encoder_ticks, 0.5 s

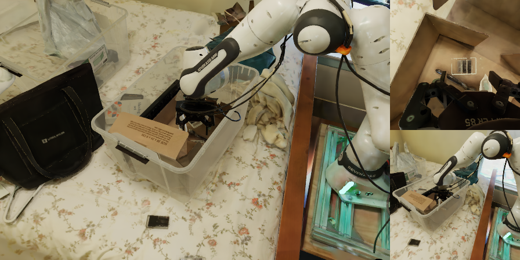R joints -5 38 0 -111 23 135 50, 578 -5 70, -12 29 -95, 95 30 -3, 88. Camera 282 707 994, 25 -60 -76, -93 -38 -1
1987,2481,2047,789,2312,3590,2613,88

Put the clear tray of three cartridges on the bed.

1995,2507,2054,792,2318,3614,2615,87
